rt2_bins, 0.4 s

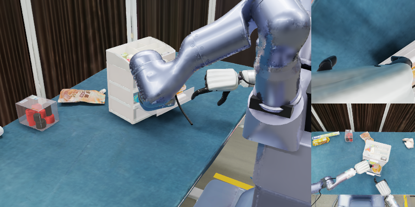R 271 -177 87, 42 5 -91, 67 66 35, 98, tips -6 72 137, -11 153 138, -22 84 85, -38 77 76, -54 79 68. L 399 -58 160, 28 -30 -91, 26 -89 37, 53, tips -5 87 123, 8 129 143, 18 82 84, 32 76 70, 49 80 63. Camera -134 905 700, 43 -76 -48, -87 -49 0

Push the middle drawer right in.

0 128 127 128 128 128 128 4 128 128 128 128 128 128 128 128 128 128 128 128 128 128 128 142 181 162 128 127 128 106 128 128 128 128 128 128 128 128 128 128 128 128 128 128 128
